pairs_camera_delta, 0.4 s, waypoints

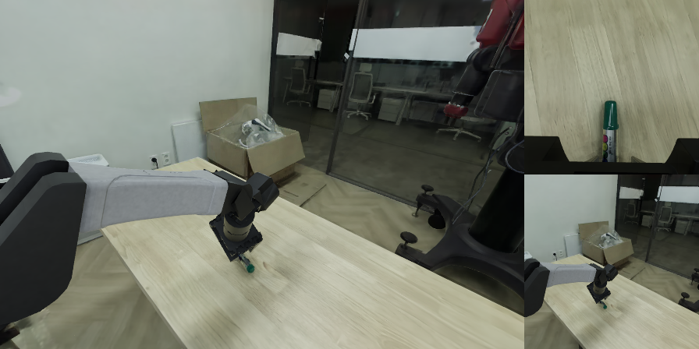R -47 199 574, -16 49 86, 82 -42 39, 36. Camera 462, 4 -89 -45

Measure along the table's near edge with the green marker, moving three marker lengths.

position x=-3 y=+9 z=+4 rotation rx=-1.3 ry=+0.3 rz=-0.2 grip=+1
